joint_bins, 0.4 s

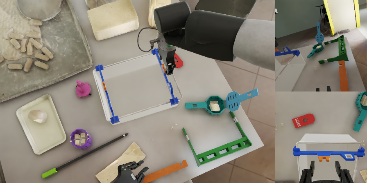R joints 115 27 -136 -75 -132 -34 -63, 494 -195 165, -1 0 -100, -100 9 1, 47. L joints 36 13 4 -120 17 -15 -62, 229 -8 84, 29 -90 -32, -94 -19 -30, 16. Camera 181 27 968, 30 -12 -94, -38 -93 0

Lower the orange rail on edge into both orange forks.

128 128 128 128 128 128 128 175 134 127 120 130 140 115 101 59
